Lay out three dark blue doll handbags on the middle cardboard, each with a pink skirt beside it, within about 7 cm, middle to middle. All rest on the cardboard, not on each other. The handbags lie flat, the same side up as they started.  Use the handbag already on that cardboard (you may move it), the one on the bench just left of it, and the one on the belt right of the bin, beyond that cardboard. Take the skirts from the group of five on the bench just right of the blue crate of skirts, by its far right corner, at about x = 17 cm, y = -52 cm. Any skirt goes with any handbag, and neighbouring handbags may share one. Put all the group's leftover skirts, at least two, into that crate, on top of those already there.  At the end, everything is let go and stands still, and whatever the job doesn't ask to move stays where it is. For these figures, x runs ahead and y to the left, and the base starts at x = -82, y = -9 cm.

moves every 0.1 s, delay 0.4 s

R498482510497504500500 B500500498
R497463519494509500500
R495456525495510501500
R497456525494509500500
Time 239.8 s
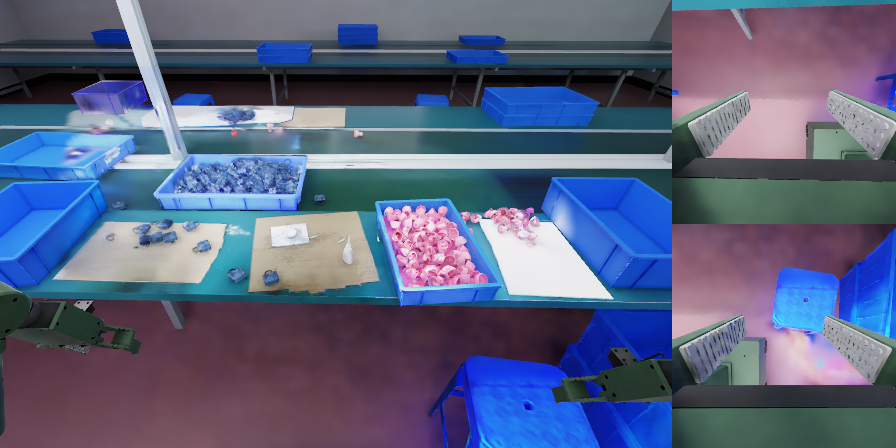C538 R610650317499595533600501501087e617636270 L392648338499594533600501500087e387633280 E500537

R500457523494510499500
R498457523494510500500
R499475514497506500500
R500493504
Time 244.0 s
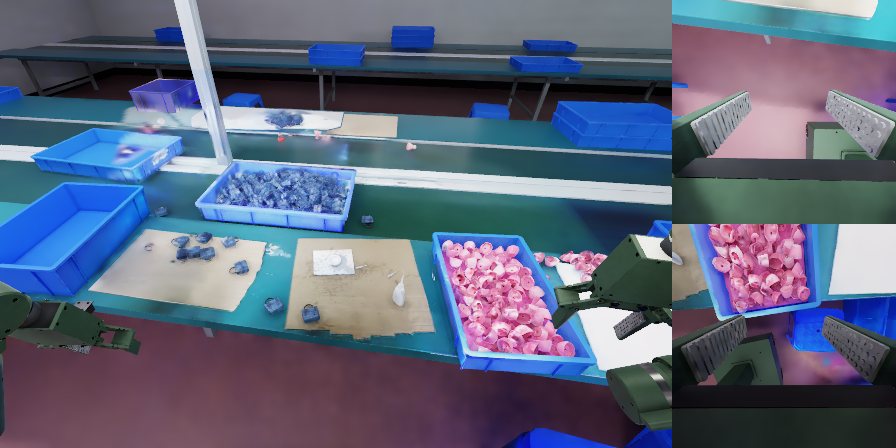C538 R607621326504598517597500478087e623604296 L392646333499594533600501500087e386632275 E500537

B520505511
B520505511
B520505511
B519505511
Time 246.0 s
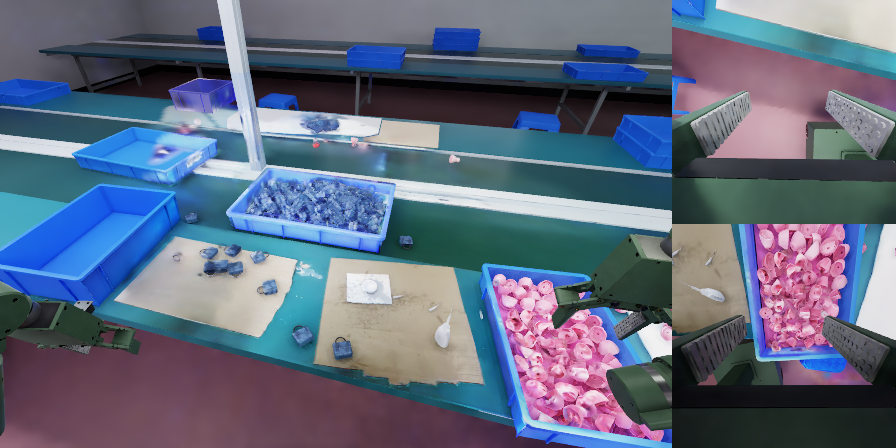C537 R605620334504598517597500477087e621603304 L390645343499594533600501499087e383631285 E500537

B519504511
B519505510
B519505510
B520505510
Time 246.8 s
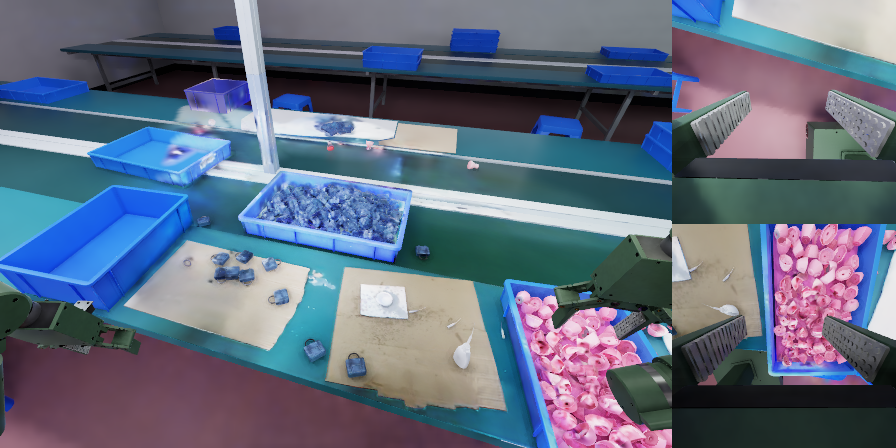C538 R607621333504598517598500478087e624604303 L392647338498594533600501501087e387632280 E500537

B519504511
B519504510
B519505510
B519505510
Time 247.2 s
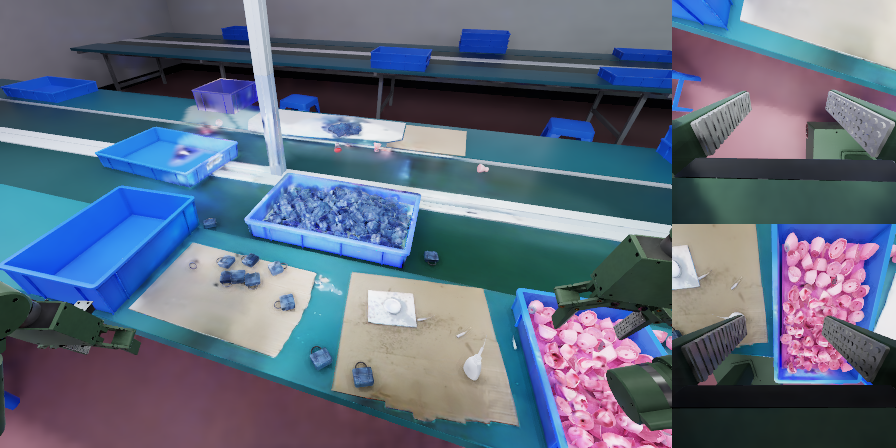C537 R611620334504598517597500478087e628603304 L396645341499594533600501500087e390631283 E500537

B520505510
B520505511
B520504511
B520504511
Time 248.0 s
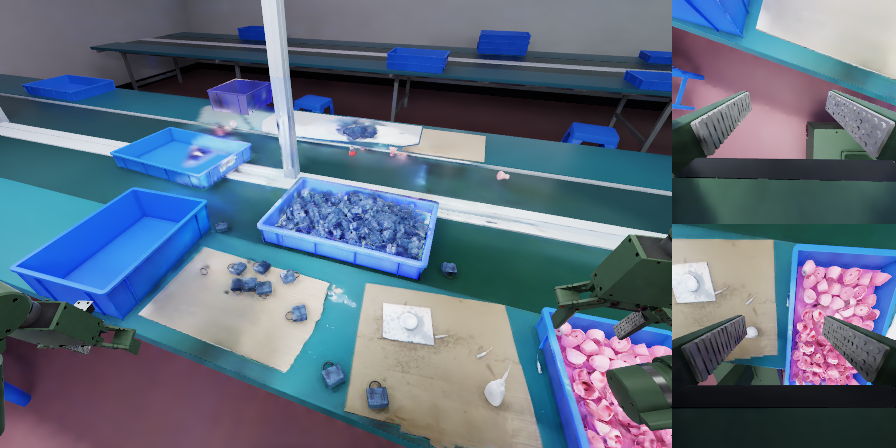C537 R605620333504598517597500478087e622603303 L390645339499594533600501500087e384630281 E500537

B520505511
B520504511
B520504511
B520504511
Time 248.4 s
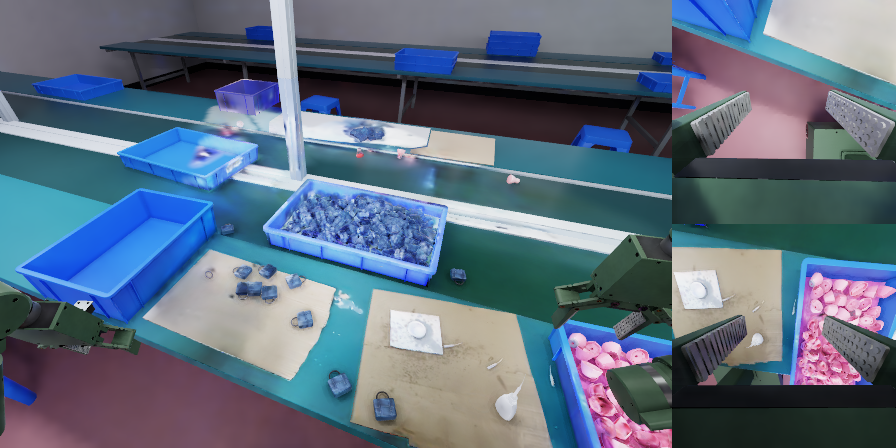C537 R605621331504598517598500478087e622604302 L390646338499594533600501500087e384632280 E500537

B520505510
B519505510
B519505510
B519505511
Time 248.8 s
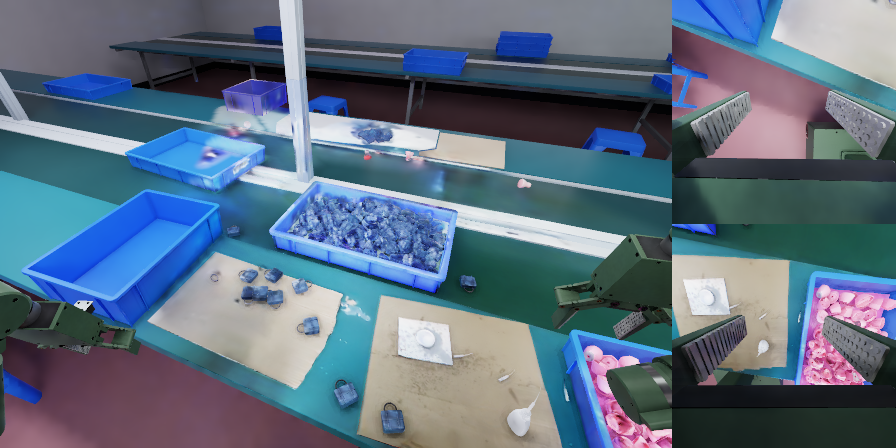C537 R604616335504598517598500478087e621599305 L389642341499594533600501501087e383627283 E500537

B519504511
B520504511
B520504511
B520504510
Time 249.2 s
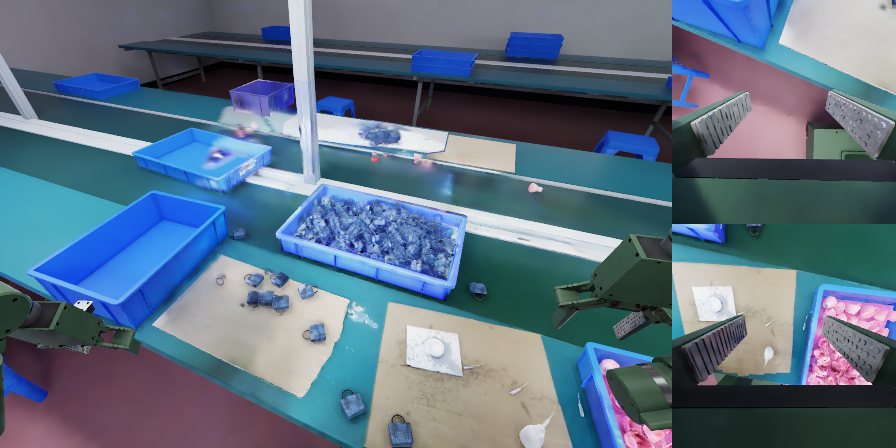C537 R605622333504598517597500477087e622605303 L390647340499594533600501500087e384633282 E500537

B520505510
B520505510
B520505510
B519504511
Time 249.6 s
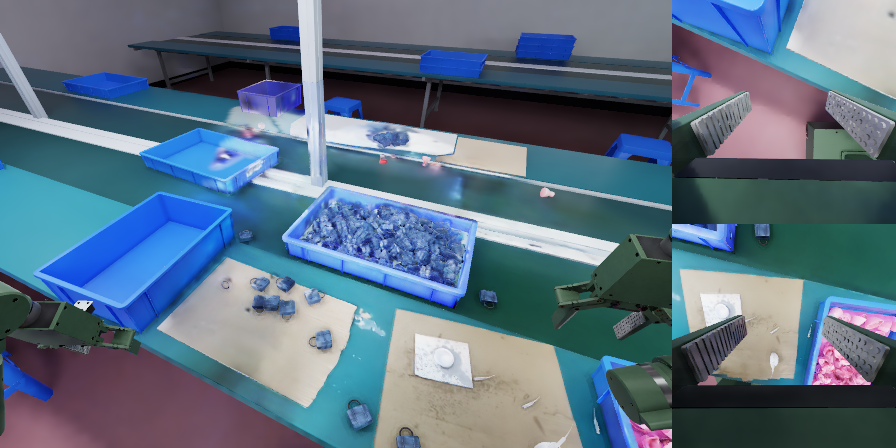C537 R607620334504598517598500478087e624604304 L392646340499594533600501500087e386631282 E500537

B515503508
B510502505
B505501503
hold
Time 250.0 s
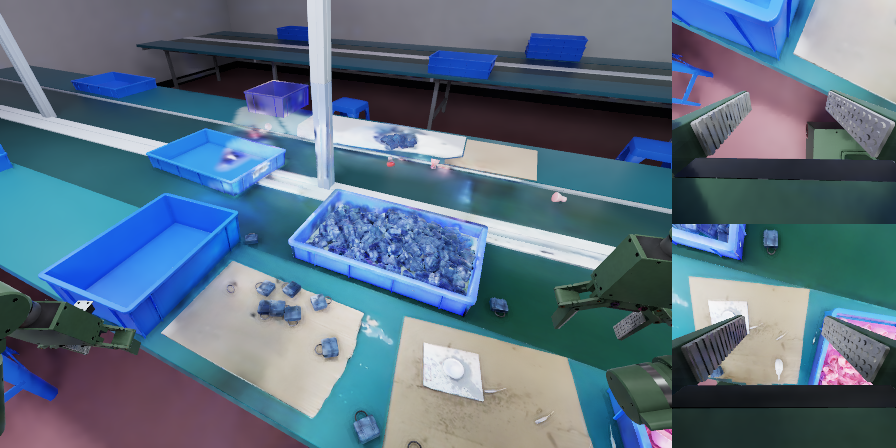C537 R607620331504598517597500478087e624603301 L392645338499594533600501500087e386631280 E500537

hold
hold
R498501502499499500500e501499500
R494504508497498501500e504496501
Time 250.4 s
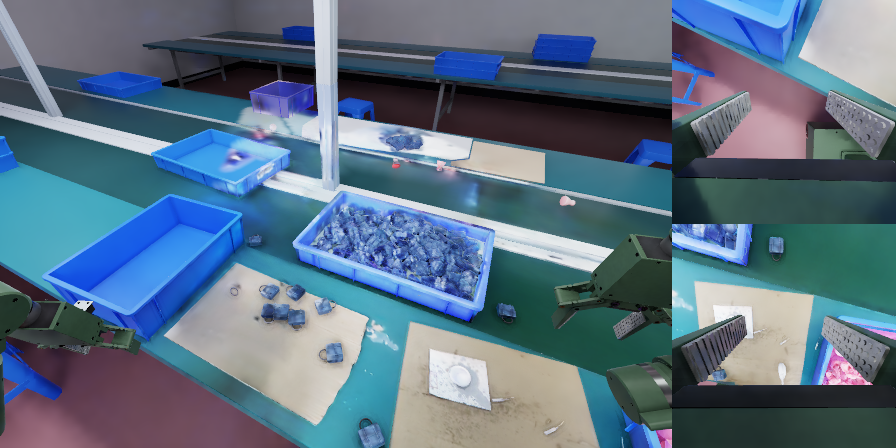C537 R605620332504598517598500478087e622604302 L390646338499594533600501500087e384631280 E500537

R491508516495498501500e507494501
R491513522493499501500e509491502
R493518527493499501500e511489501
R498523532493500501500e513488501
R505527534494503501500e513487501
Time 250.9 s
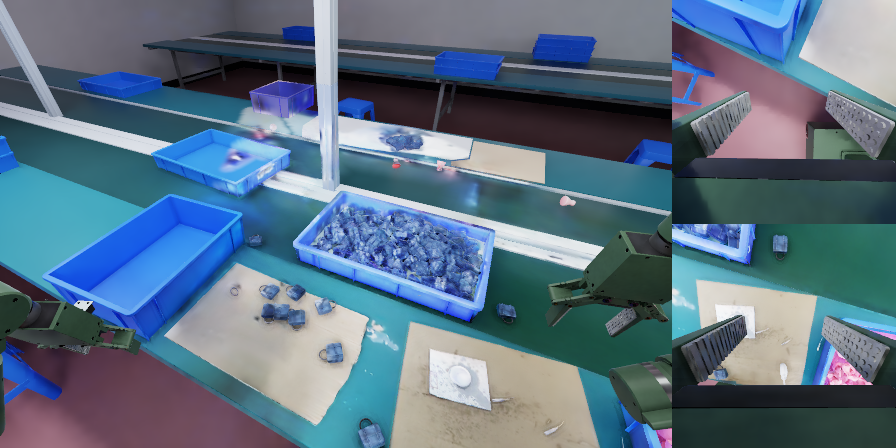C537 R603622335503599514598500480087e623602302 L390646338499594533600501500087e384631280 E500537

R512529535496504501500e513488500
R518528533497504500500e511489500
R522525527498505499500e509490500
R521519522499505500500e507493500
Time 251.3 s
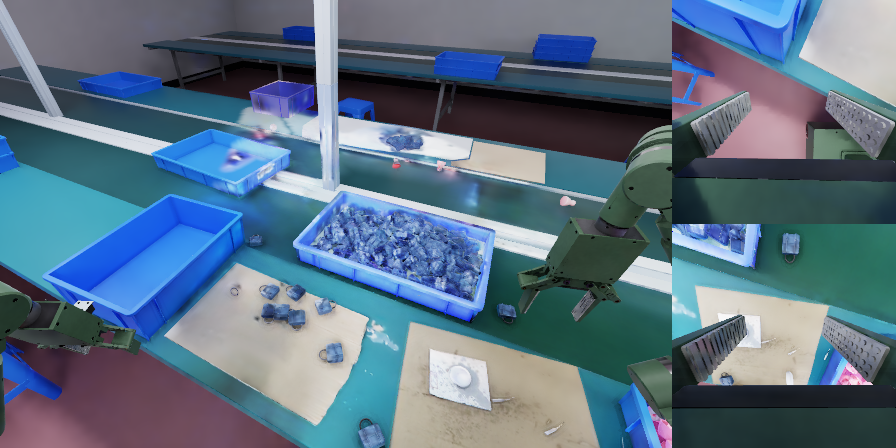C537 R600631348500600504598501480087e628598303 L390646338499594533600501500087e384631280 E500537

R515511512e504496500
R506504504e502498500
hold
hold
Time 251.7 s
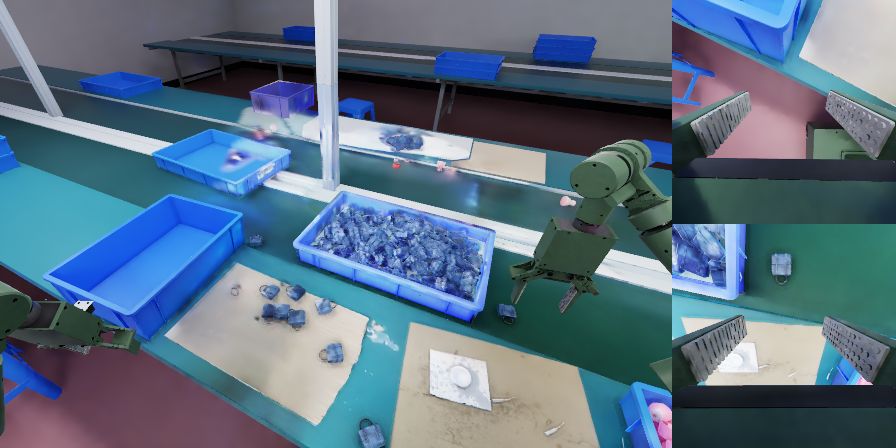C537 R608643362500600500596500473087e632594303 L390646338499594533600501500087e384631280 E500537

hold
hold
R499506506501500500500e499503499
R498522519504499502500e499509496
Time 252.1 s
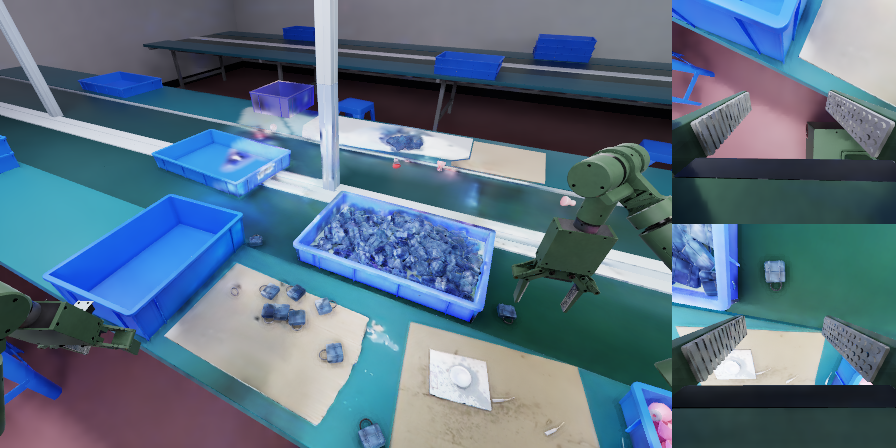C537 R610644364500600500596500472087e633593303 L390646338499594533600501500087e384631280 E500537

R499539532508498503500e499516493
R503546535509498502500e499519491
R505543531508498500500e498516492
R505529519505498499500e498510495
R502511505e499504498
R500502500
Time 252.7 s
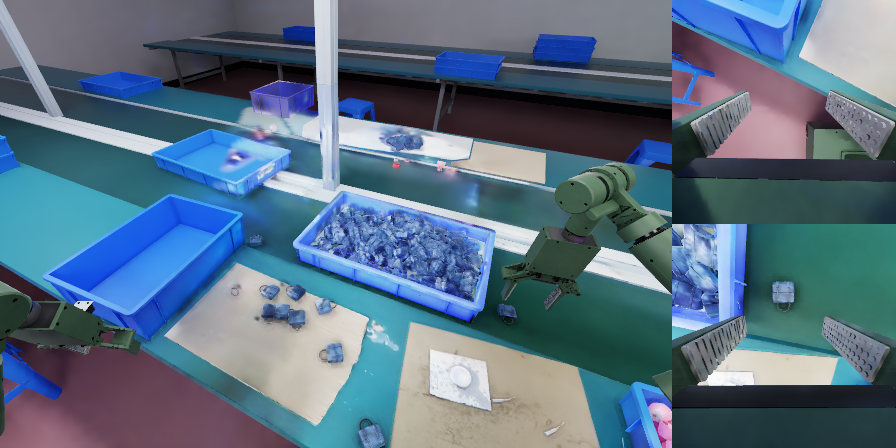C537 R610656375497600509596506474087e633597301 L390646338499594533600501500087e384631280 E500537

hold
hold
hold
R501504501500500501495
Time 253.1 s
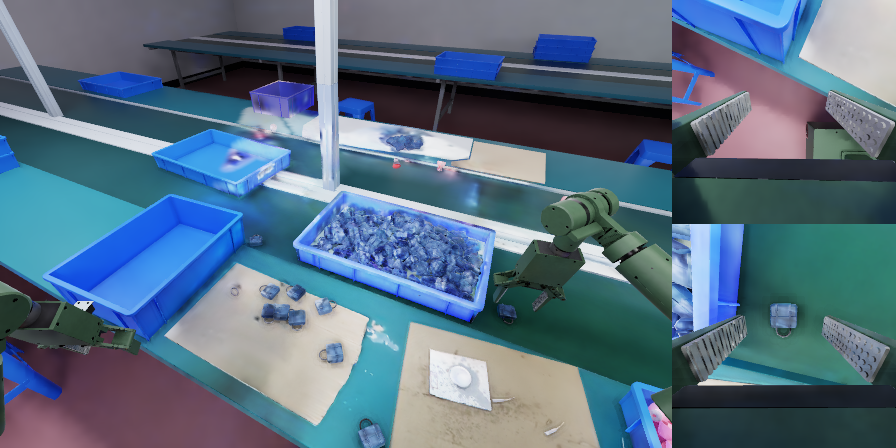C537 R611666381497599515597507477087e632601299 L390646338499594533600501500087e384631280 E500537

R501508502500500501495
R500511502500500500495
R499513502500500500493
R500513502500500500493
R500509501500500500493
R499505500499499500493e493505500
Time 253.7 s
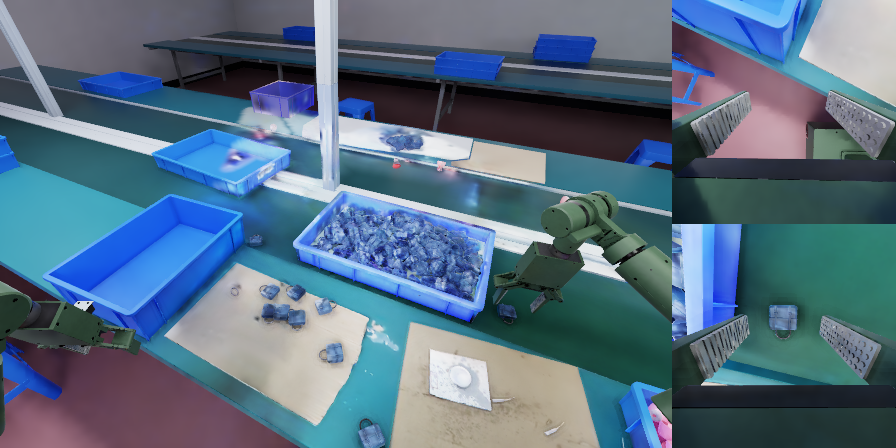C537 R612668382496599515597507477082e632602299 L390646338499594533600501500087e384631280 E500537

R500504500499499500493e492505501
R498502500500500500495
R499500500500500500493
R500500500500500500493
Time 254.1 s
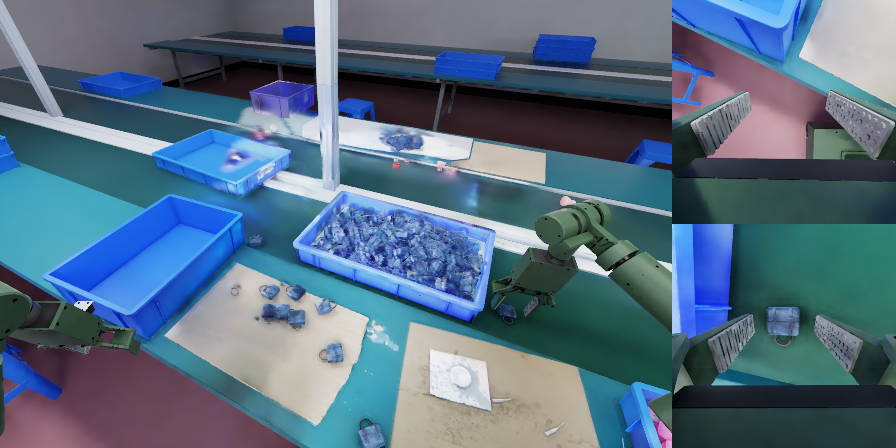C537 R612673383496599515597507477073e631603298 L390646338499594533600501500087e384631280 E500537

R500500500500500500493
R500500500500500500493
R500500500500500500493
R500500500500500500493
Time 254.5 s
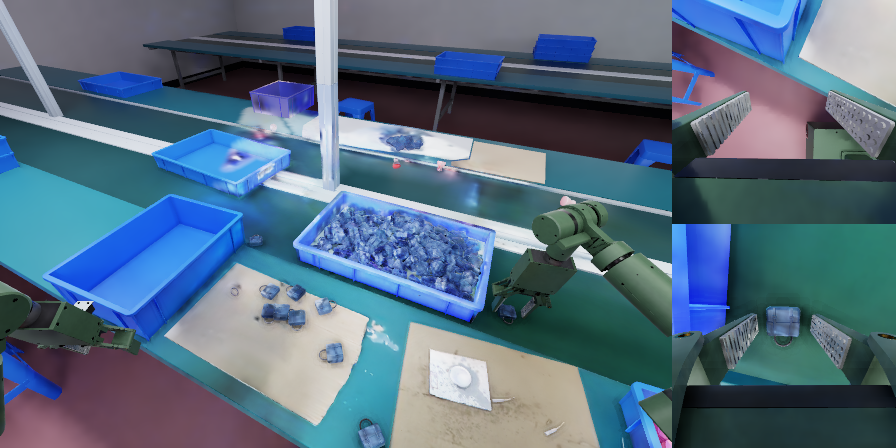C537 R611673383496599515597507477065e629604298 L390646338499594533600501500087e384631280 E500537

R500500500500500500493
R500500500500500500493
R500500500500500500493
R500500500500500500493
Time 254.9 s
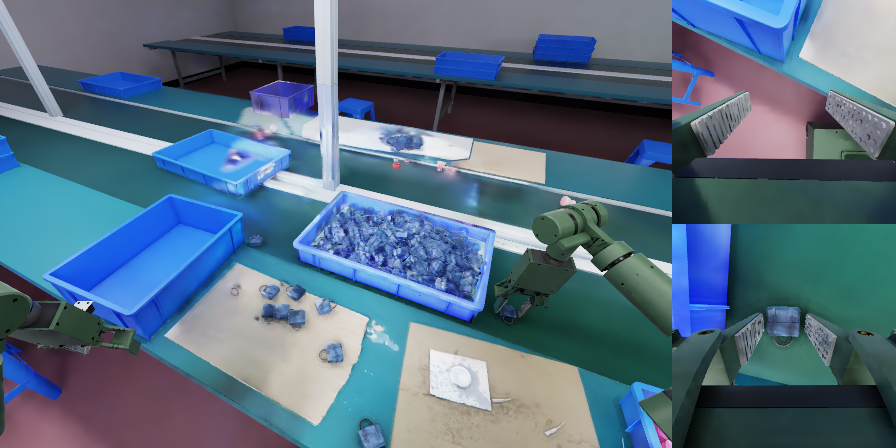C537 R611673383496599515597507477051e629604298 L390646338499594533600501500087e384631280 E500537

R500499500500500500493
R500499500500500500495
R500500500500500500493
R500500500500500500506
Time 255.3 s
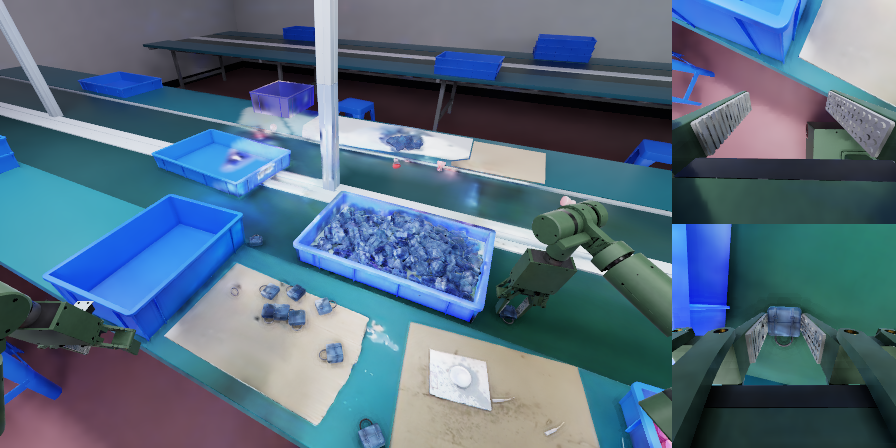C537 R611673383496599515597507477041e629604298 L390646338499594533600501500087e384631280 E500537

hold
R501476497
R502453493
R496452482501502500500
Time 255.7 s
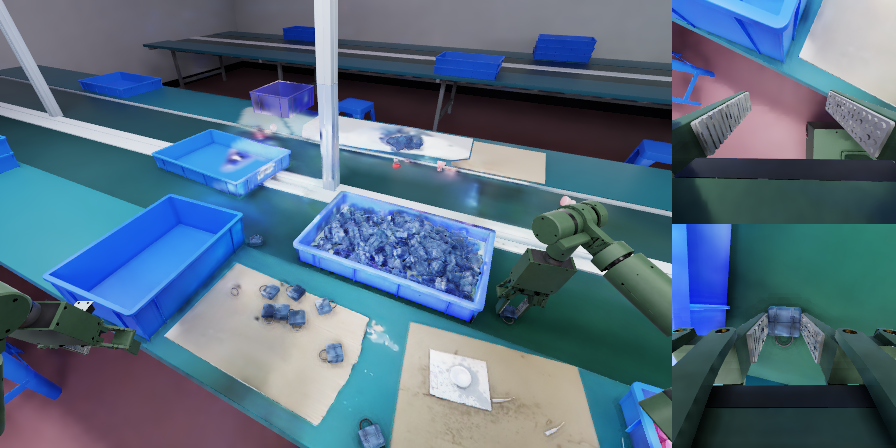C537 R611673383496599515597507477040e629604299 L390646338499594533600501500087e384631280 E500537

R491458470501503500500
R494478482
R499496498
hold
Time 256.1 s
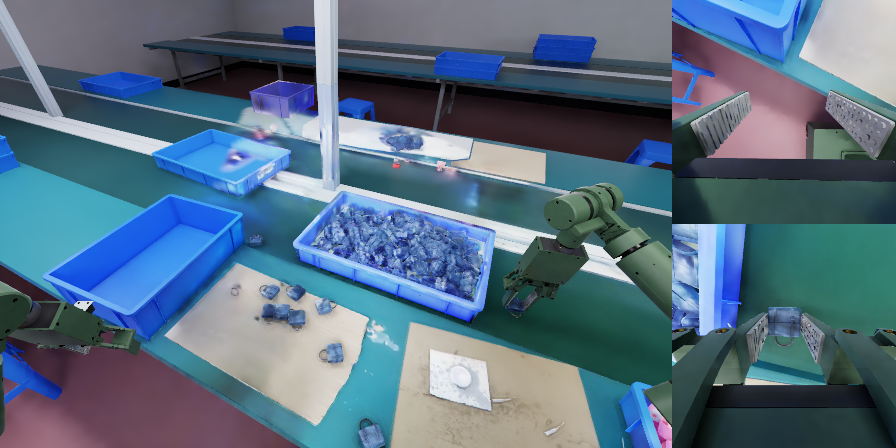C537 R611661379497599514597507477040e631601299 L390646338499594533600501500087e384631280 E500537

hold
R500500498e502500498
R499500493502501499500e509502494
R498500485503501498500e517503488
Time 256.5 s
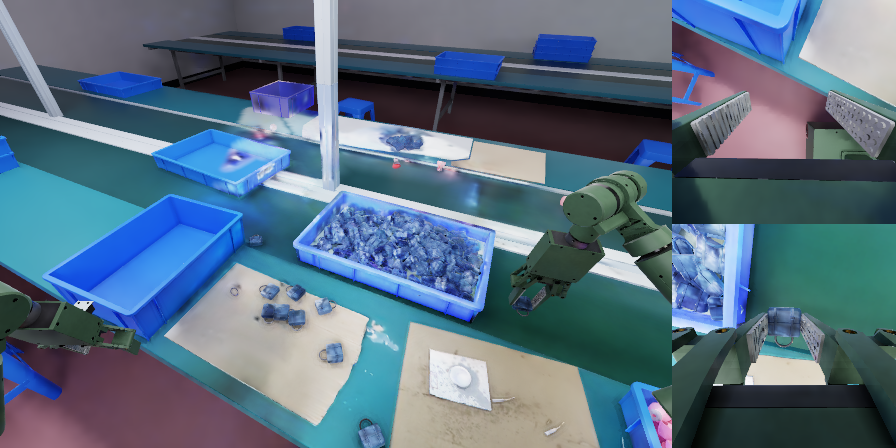C537 R609653373497599515597507475040e634602298 L390646338499594533600501500087e384631280 E500537

R497504475502500498500e523503483
R494508465501500498500e526503479
R491513454500499498500e528502477
R490517447498498498500e527500476
R492517447496498498500e522499479
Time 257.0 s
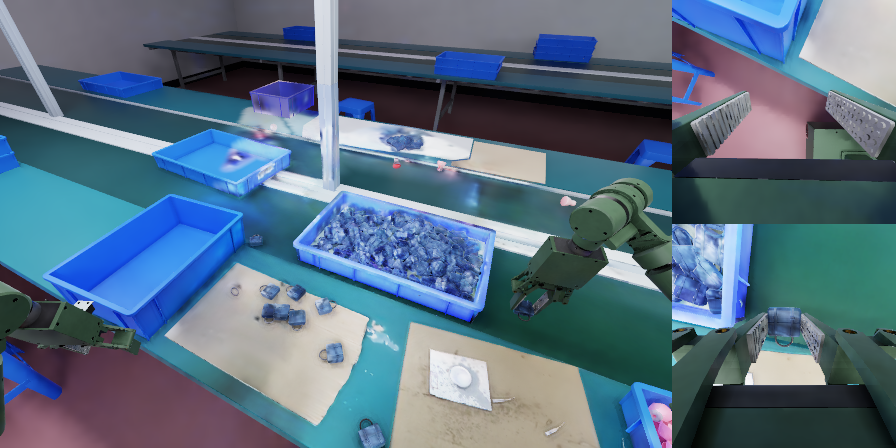C537 R608653368498598518596506474040e639603294 L390646338499594533600501500087e384631280 E500537

R495514455497499498500e516499484
R497509471498499499500e510499489
R499503488e504499496
hold
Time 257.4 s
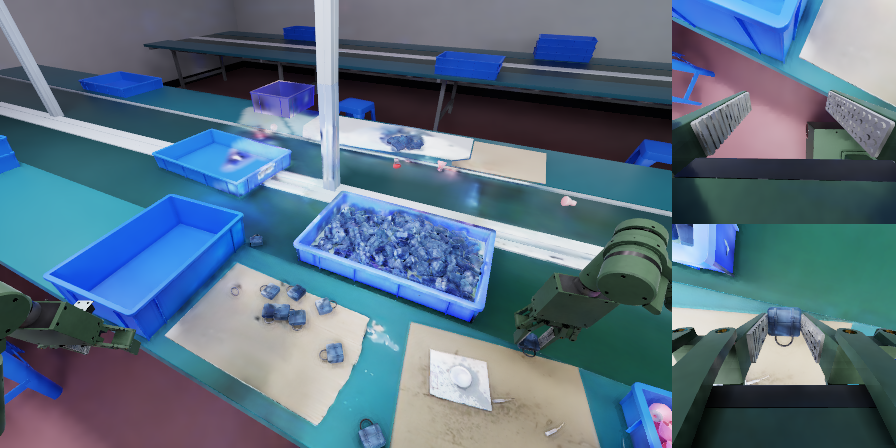C537 R604659348501599517597503476040e649603285 L390646338499594533600501500087e384631280 E500537

hold
hold
hold
R500506501
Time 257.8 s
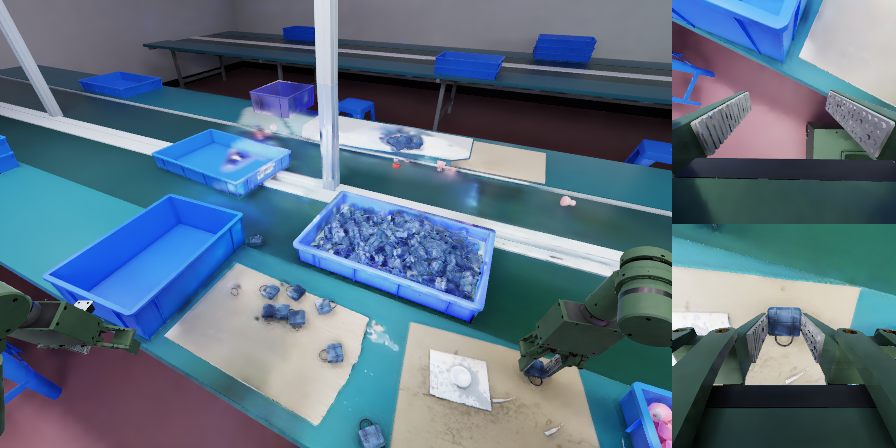C537 R603662338502599514597502477040e654603280 L390646338499594533600501500087e384631280 E500537

R500512501
R500508500
R500504500
R500503500
R500502500500500500519
R500500500500500500519
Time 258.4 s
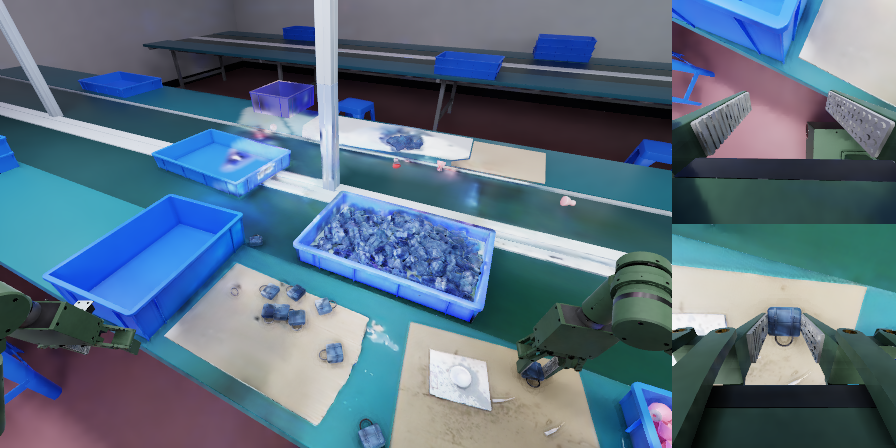C537 R603665338502599514597502477040e654604280 L390646338499594533600501500087e384631280 E500537

R501500500500500500515
hold
hold
hold
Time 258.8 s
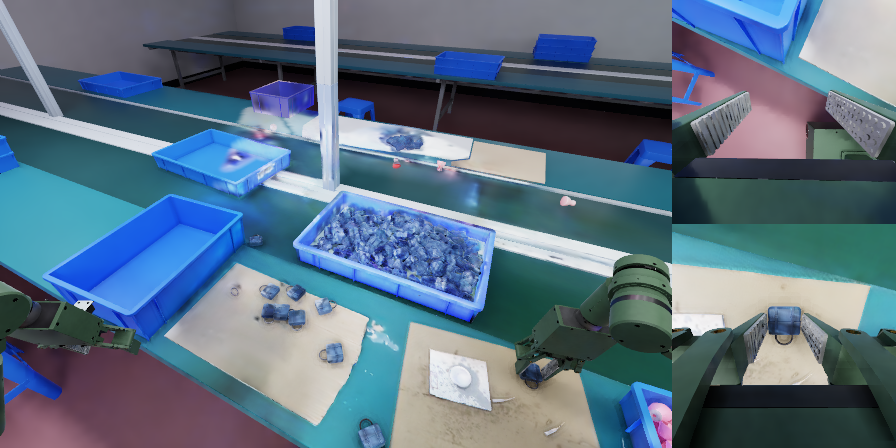C537 R603666338502599514597502476049e654604279 L390646338499594533600501500087e384631280 E500537

hold
R499476497
R499453493
R485452498500498500500e481494525
R471458501500496500500e468497532
R479477501501497501500
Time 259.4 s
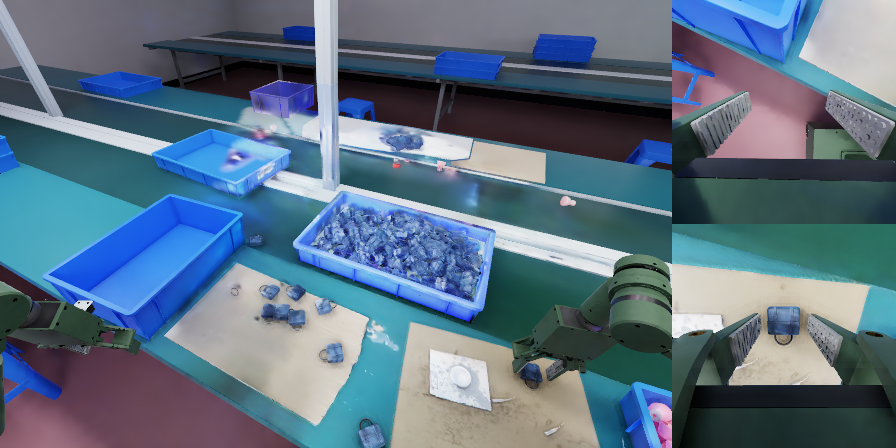C537 R603666338502599514597502476058e654604279 L390646338499594533600501500087e384631280 E500537

R495495502
hold
hold
hold
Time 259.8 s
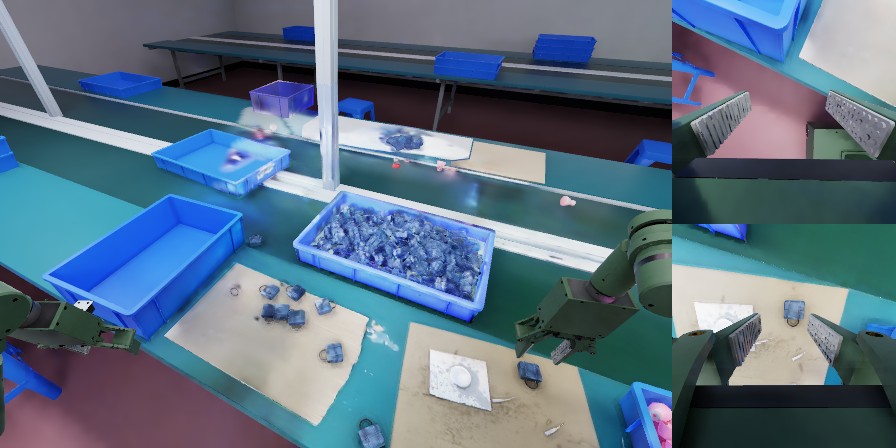C537 R596646336502599513598501480058e646601290 L390646338499594533600501500087e384631280 E500537

R492501500499499500500e495500504
R471506498497495501500e484501511
R446512495496491502500e470502519
R426515490495487503500e457501524
R413516482494484502500e445499526
